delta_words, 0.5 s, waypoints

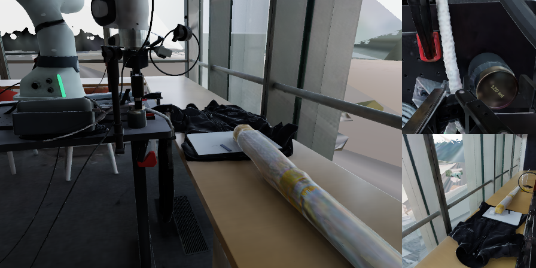R -194 183 811, -1 100 0, 25 0 -97, 60. Camera 357, 0 32 95, 100 -1 0

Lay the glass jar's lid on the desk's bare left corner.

R left 1 up 3 near 2 tipaway 0 open 1
